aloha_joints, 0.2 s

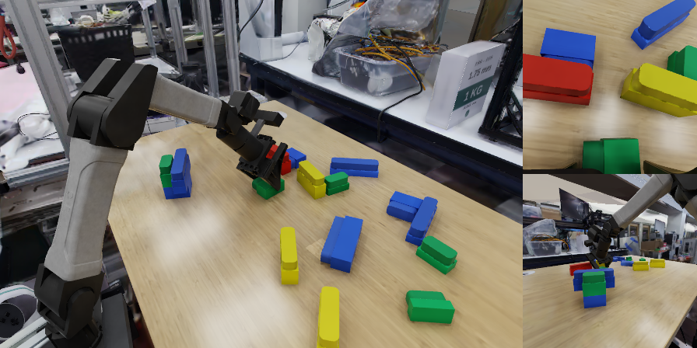R joints 32 124 90 -21 19 8, 453 224 23, 64 0 -77, 24 -95 20, 73. Camera 161 -406 514, 34 76 -55, 90 -43 -5
[0.560, 2.158, 1.564, -0.366, 0.339, 0.133, 0.99]

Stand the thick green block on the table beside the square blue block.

[0.558, 2.168, 1.582, -0.340, 0.344, 0.116, 1.00]
